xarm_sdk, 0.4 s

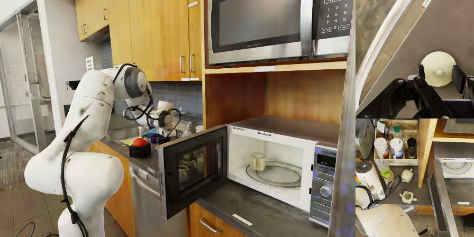R 609 298 30, -4 9 -100, 93 37 -1, 43. Camera -231 -559 504, 74 65 -19, 65 -76 -4
arm.set_servo_cartesian([608.9, 298.5, 29.9, -179.6, -5.5, 111.7])
arm.set_gripper_position(418)

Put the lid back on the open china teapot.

arm.set_servo_cartesian([611.1, 300.2, 26.7, -179.7, -6.1, 111.9])
arm.set_gripper_position(0)
